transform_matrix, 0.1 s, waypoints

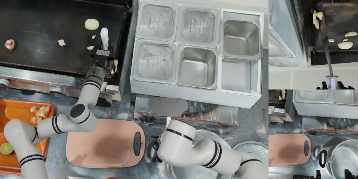R 256 -73 418, 25 3 -97, 12 -99 0, 54. L 592 185 378, 97 0 -26, 0 100 0, 26. Camera 2 -21 1329, 41 7 -91, 17 -99 0
right matrix: 0.961 0.120 0.248 0.256 0.116 -0.993 0.028 -0.073 0.250 0.002 -0.968 0.418; gripper: 0.054
left matrix: -0.257 -0.003 0.966 0.592 0.002 1.000 0.003 0.185 -0.966 0.003 -0.257 0.378; gripper: 0.026

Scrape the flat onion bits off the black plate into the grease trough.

right matrix: 0.963 0.125 0.240 0.256 0.122 -0.992 0.028 -0.073 0.242 0.003 -0.970 0.419
left matrix: -0.262 0.000 0.965 0.592 0.004 1.000 0.001 0.168 -0.965 0.004 -0.262 0.377; gripper: 0.000
